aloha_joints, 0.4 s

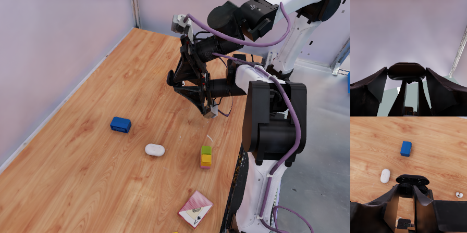R joints 52 82 74 -25 27 19, 306 -24 255, 82 30 -48, 33 -94 -3, 26. L joints -71 118 89 -46 -76 108, 299 -35 211, 93 25 -25, -25 97 4, 68. Camera 128 441 700, 22 -57 -79, -93 -37 0
[-1.243, 2.059, 1.555, -0.802, -1.319, 1.882, 0.74, 0.915, 1.439, 1.296, -0.432, 0.476, 0.335, 0.28]

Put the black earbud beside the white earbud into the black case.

[-1.243, 2.059, 1.555, -0.802, -1.319, 1.882, 0.58, 0.915, 1.457, 1.295, -0.405, 0.477, 0.327, 0.25]
